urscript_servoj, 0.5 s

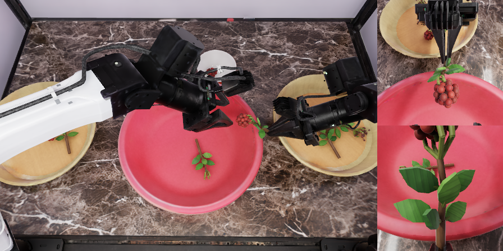R joints 17 94 57 -38 -53 -68, 273 -192 110, -5 81 -58, 100 1 -6, 6. L joints -53 113 101 -34 23 22, 270 -66 207, 6 -75 -65, -100 -9 1, 46. Camera -2 2 706, 44 1 -90, 1 -100 -1
servoj([0.2922, 1.6410, 0.9898, -0.6629, -0.9185, -1.1857]) # right
rq_move(238) # right
servoj([-0.9271, 1.9638, 1.7684, -0.5916, 0.4065, 0.3848]) # left
rq_move(130) # left

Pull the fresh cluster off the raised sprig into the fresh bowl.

servoj([0.2926, 1.6410, 0.9898, -0.6591, -0.9186, -1.1857]) # right
rq_move(255) # right
servoj([-0.9310, 1.9703, 1.7732, -0.5992, 0.4033, 0.3849]) # left
rq_move(128) # left
